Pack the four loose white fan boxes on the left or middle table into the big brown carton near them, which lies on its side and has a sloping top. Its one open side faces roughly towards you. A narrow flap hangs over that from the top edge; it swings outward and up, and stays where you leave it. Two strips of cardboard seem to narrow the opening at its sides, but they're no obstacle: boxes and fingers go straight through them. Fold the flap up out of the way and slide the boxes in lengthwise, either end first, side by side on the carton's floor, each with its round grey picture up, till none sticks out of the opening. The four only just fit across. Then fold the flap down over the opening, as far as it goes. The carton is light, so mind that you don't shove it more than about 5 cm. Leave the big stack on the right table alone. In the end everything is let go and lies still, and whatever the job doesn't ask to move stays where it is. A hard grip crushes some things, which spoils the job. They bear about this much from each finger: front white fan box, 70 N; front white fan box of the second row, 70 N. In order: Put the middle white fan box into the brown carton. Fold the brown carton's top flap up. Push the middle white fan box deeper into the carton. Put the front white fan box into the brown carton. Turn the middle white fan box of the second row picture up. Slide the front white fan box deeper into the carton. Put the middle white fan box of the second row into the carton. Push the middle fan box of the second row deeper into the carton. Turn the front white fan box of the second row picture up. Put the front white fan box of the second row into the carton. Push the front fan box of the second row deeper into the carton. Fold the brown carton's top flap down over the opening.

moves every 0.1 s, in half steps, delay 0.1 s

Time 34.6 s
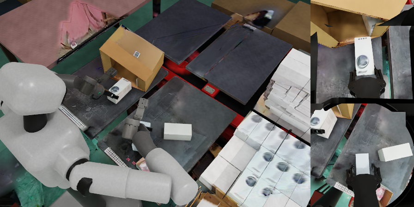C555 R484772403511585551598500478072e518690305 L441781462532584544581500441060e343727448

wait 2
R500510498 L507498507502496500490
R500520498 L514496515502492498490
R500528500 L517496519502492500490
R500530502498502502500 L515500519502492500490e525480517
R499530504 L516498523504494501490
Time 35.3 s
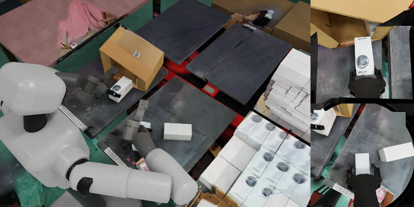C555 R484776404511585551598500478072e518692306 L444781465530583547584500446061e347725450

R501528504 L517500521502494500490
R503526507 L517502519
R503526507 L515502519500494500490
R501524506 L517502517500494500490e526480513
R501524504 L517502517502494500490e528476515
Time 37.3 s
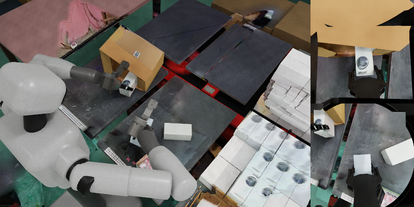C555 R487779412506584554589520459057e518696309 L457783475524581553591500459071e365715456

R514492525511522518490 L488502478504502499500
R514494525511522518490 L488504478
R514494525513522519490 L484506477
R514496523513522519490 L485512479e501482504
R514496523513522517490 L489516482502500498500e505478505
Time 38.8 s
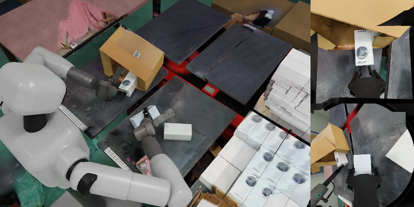C555 R494778427508564576545566440057e516708305 L454786468525580554591499459024e366706458

R505496515511510508490e489534492
R506500511509510508490
R504498511507510505490
R504498511508508503490
R504496511508506503490 Le508480501
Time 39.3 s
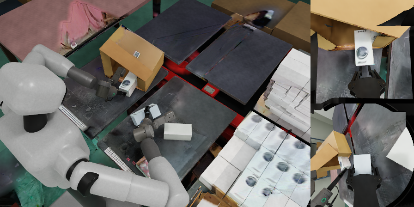C555 R495778430511559580537572441057e514713305 L454785469525580555591499459024e367704458

R506498509508508503490e489526494 Le508480501
R504496511507508505490e487528494 L499498504
R503500507507506505490
R505498509508506503490
R506498509508508503490
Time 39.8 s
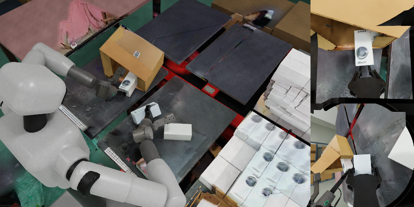C555 R496778432514555583531577444057e512718304 L454785469526580555591499459024e368701458

R504496511508508503490
R505498509508506503490 Le506486501
R504498511508506503490e487528496 Le508486501
R505498507504506503490e485528493
hold
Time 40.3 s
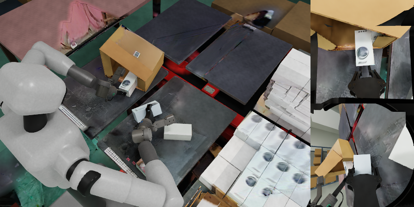C555 R497778434517551584526580446057e510722305 L453785469525580555591499459024e369700459

hold
R502496502
R502496502
R502496502
hold
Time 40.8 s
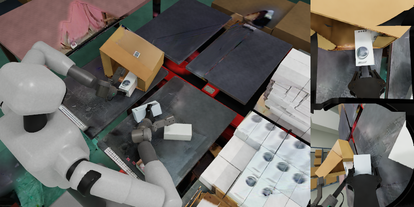C555 R497778434517551584525581447057e509724304 L454786469525580555591499459024e369700459

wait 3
R500508498508500503490 L505500509502500498500
R501518494513500504490 L509500518
R504530489509502506490 L510500526504500499500
R506528489505502505490 L510500526
R503516492502502502516 L510500526504500499500
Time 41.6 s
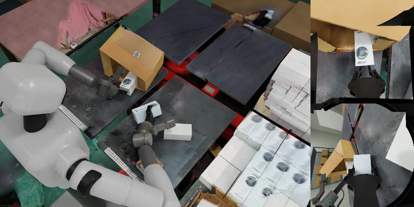C555 R497781434516544589523586454057e508726302 L455786472526579556591499459024e370700458

R501508496500500500516e490514490 L510500526
R500502498500500500514e489514492 L510502526504500499500
R501506496 L509502528
R498502487 L510502526504500499500
R498496479 L508502526
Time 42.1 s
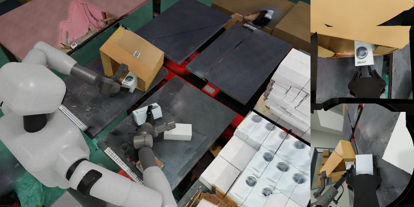C555 R497781433516543589523586454072e507727300 L458786478528576558591499458024e371700458

R498490475 L508502526504498499500
R496492475 L507502528
R496492475 L510502526504500499500
R497492473 L510502526
R497490473e493496472 L508502526504500501500
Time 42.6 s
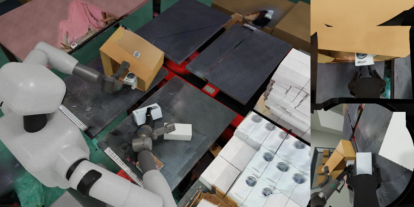C555 R496779428516543589523586454072e507725296 L461786483528575560591498459024e372700458

R496490475e493496472 L508502526504500499500
R496492475 L510502526
R498492475 L508502526504498501500
R498486477 L508502524504498501500e503516496
R498484479 L508502522504500499500e500516498
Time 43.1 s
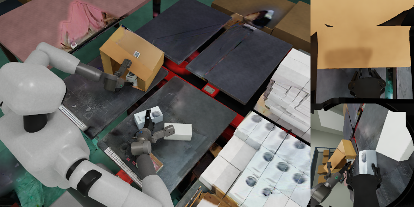C555 R495776422515543589523586454072e507722290 L464786489529572562591499458024e373701458

R499480484 L497502506
R500480488 L491498492
R501476492 L487496481
R503476496 L489496484
R502482498 L492496490
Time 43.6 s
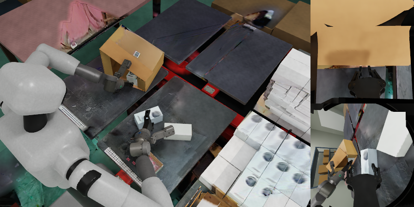C555 R495770419515544589523586454072e507719287 L463786487530572563591499459024e373703458

R502484498 L493494493
R502482498e495502491 L491494492
R502482498e494504491 L491494492
R500488498 L491492492
R501488496 L493492493
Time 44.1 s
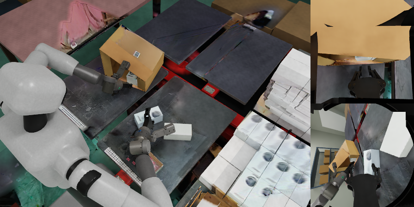C555 R495766420516543589523586454072e507718286 L461785484530572563591499459024e372702458

R500488498 L495492495
R500488498 L494492497
R500492498 L494494499
R502496498 L496494499e504486501
L496494499e504484501
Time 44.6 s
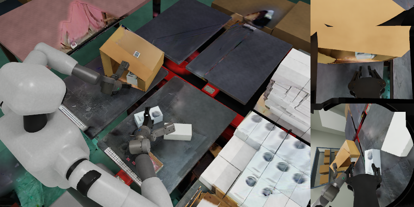C555 R495764419515544589522586454072e507717285 L460783483529572563591499459024e371701458

L498492498
L497494495
Re493510495 L495494495
Re493512495 L494496499
L494494499
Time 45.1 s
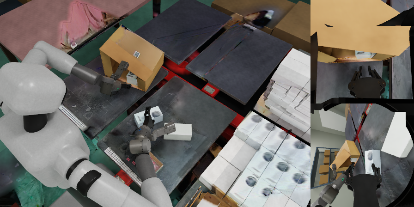C555 R496764419516544589522586454072e506718285 L460782481530572563591499458024e371699458

L494492499
L494492497
L496492497
L496492499e502486500
L496492499e504484501
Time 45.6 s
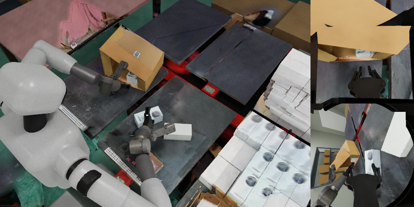C555 R495764419516544589523586454072e506718284 L459780480529572563591499459024e371698458

L498494502
L500498500
hold
hold
R519500493498504498500e503492496
R570498470495512491500e505466481
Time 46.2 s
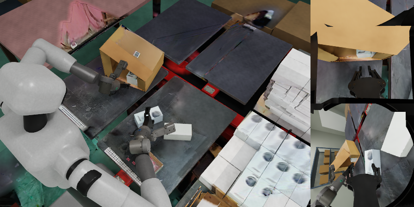C555 R496764419516544588523586453072e506715282 L459780480529572563591499459024e371696459

R637488439491524482500e507432461
R691472408488536474500e502406445
R716448382489542470500e491392437
R715428365491544468500e477388435
R693414364495542469500e468398441
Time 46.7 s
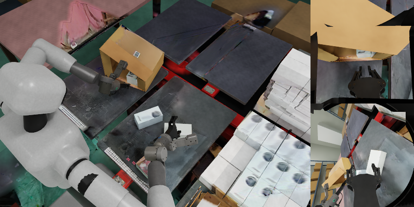C555 R539756395550544575523576440072e505698272 L459780480529572563591499459024e371696459

R649416380496534475500e466420453
R594440419499522484500e473450471
R539472464499510492500e490478488
R510498490
R503500496
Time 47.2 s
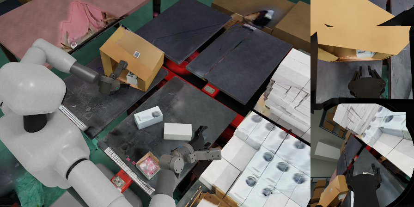C555 R559744379566538565522573435072e500685265 L459780480529572563591499459024e371696459

hold
hold
hold
L511496472502510500540
L520492443502520500540
L520494445502520498538
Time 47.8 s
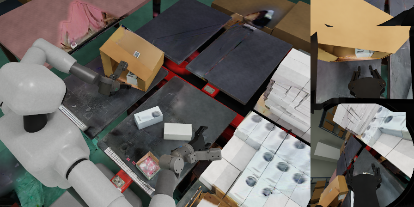C555 R560744378566538564522573435072e500685265 L461779475533571562588499453054e372696458

L520492447502520498518
L523492437502522498507
L529488426505526497500
L519494453502516498500
L517494452500516498500
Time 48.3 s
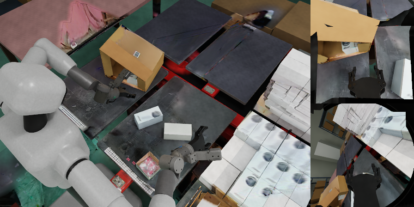C555 R560744378566538564522573435072e500685265 L466777462544569557580500439071e374695458

L523490441503520496500e521482496
L527490426503526496500e527480495
L519492453502518498500
L517492452502518498500
L521490439503522496500
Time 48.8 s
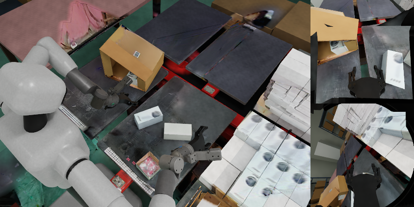C555 R560744378566538564522573435072e500685265 L471775449554567550568500427071e379692457

L526490423503526496500
L517494450502516498500
L517496450502518498500
L518494446503520496500
L516496442501520496500
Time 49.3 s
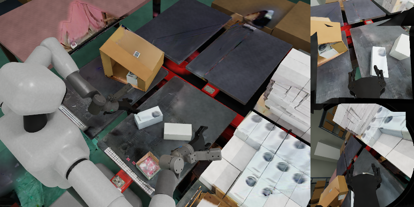C555 R560744378566538564522573435072e500685265 L476774434564565541554500416071e383692456

L515496452500516498500e522490492
L510498467500510498500e519488493
L510502475500508498500
L510508479502508498500
L509508481502508498500
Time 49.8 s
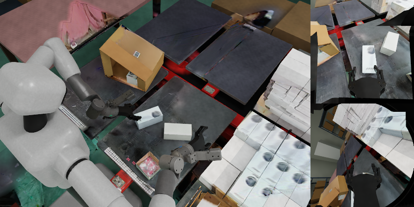C555 R560744378566538564522573435072e500685265 L479774426569564535545500411071e387691454

L507510485500506500500
L506508487500506498500
L506506489
L506508489500504500500
L508506487
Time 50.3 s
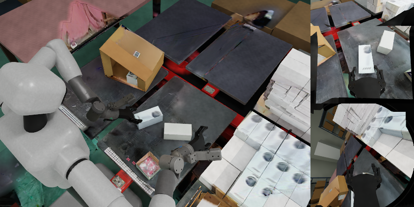C555 R560744378566538564522573435072e500685265 L480776423571563532542500409071e390692454

L506504491500504500500
L501502494
Le504492499
Le504492499
hold
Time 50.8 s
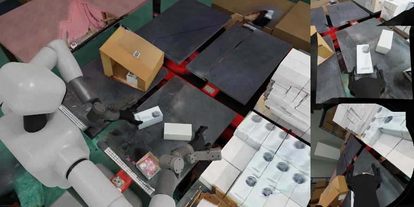C555 R560744378566538564522573435072e500685265 L480776422571563531540501408071e391692453

hold
hold
L506514501
L509530506
L509538508
L507534505
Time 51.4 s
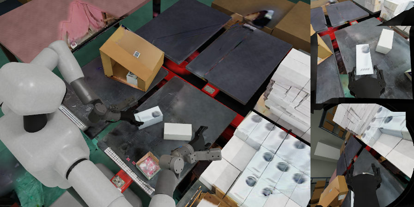C555 R560744378566538564522573435072e500685265 L482780422571563531540500408071e392694453

L507526505
L505522505
L504512503500500498460e498516500
L502506502500500498460e496512501
L500502502500498500460
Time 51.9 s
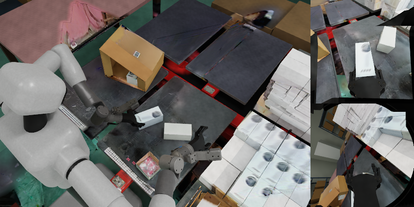C555 R560744378566538564522573435072e500685265 L483784422572562531539500408062e393697452

L497502504500498502460
L497504504500498502460
L498502502500500500460
L483488517500494500490
L468472531500488500490
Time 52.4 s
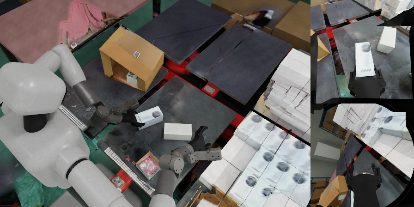C555 R560744378566538564522573435072e500685265 L482784423571563532541500409060e391697453

L456468543500484500490
L454472545500484498490
L449478548500482498490
L449482548500482498490
L449484550500482498490e445500515
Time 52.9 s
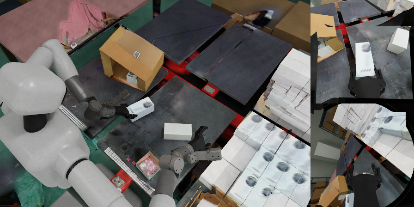C555 R560744378566538564522573435072e500685265 L469779435565563542555500416060e381694456

L447486549500482500490e441502514
L445490547500482500490
L447488545500482498490
L447490549500482498490
L447492549500482498490
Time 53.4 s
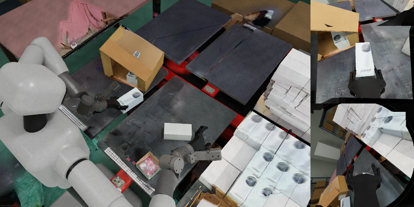C555 R560744378566538564522573435072e500685265 L456778446558563551566500425060e369693459

L445494549502482498490
L445494549502482500490e437510499
L445498549500482500490e433514498
L445500547498480498490
L445500547500482498490
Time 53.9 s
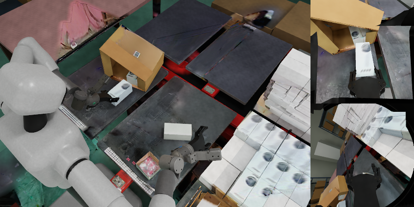C555 R560744378566538564522573435072e500685265 L441777460548563561579500438060e354694459

L445504547500482500490
L452504544500482500490
L461504538500486498490e457514490
L468502531500488498490e459514489
L481502517500492500490
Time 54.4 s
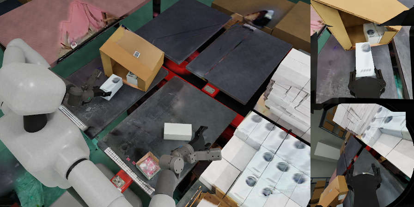C555 R560744378566538564522573435072e500685265 L428780470539564567586500450060e344695457

L487500514500494500490
L487500518500494498490
L485500518500494498490
L489500514
L492500511500496500490
